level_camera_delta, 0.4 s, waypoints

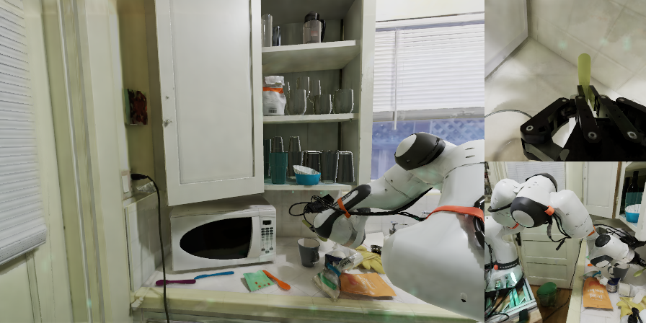R 341 437 1073, -27 55 79, 86 -23 46, 14. Camera 563, 0 9 100, 100 2 0

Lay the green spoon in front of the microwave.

R490483415498489489486
